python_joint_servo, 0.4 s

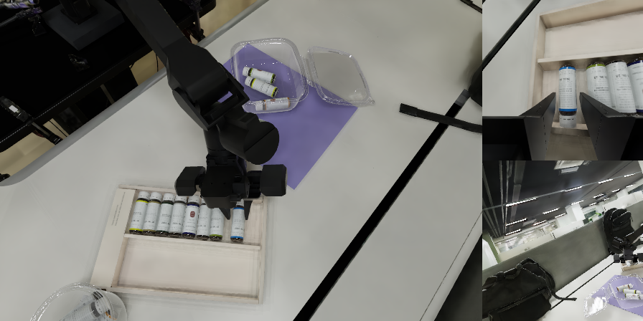R joints -6 156 130 -32 16 46, 625 -108 28, 48 -33 -81, -78 -59 -22, 30. Camera 730 -216 544, -30 33 -89, 74 67 0
arm.servo_j([-0.097, 2.723, 2.275, -0.560, 0.281, 0.809])
arm.gripper.move(0.030)

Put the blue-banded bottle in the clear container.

arm.servo_j([-0.097, 2.745, 2.292, -0.556, 0.281, 0.809])
arm.gripper.move(0.020)
